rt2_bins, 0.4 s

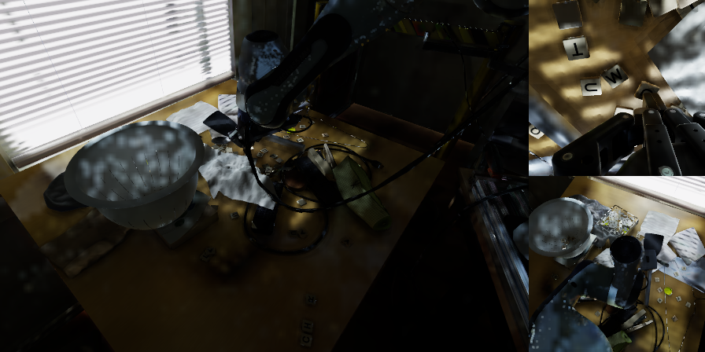R 699 -194 22, 16 -13 -98, 68 74 1, 3. Camera 479 479 542, 18 -73 -66, -97 -25 1

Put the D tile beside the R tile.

0 129 128 124 152 149 55 168
